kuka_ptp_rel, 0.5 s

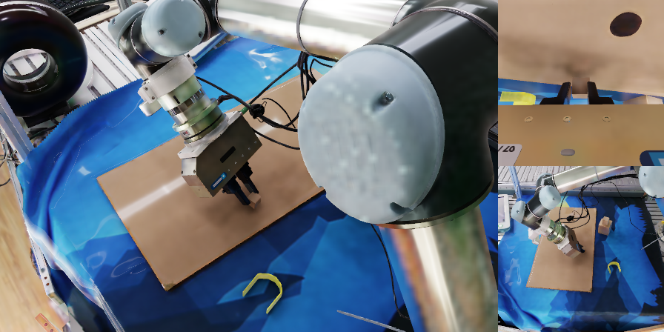R joints 3 -55 74 -68 -96 -7, 469 104 35, -65 -14 -74, 21 -98 -1, 19. Camera 131 391 712, 46 -39 -80, -64 -77 1

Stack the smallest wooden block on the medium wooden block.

PTP_REL {A1 0.16, A2 1.23, A3 -0.88, A4 0.86, A5 -0.17, A6 0.01}
GRIP(46.3)
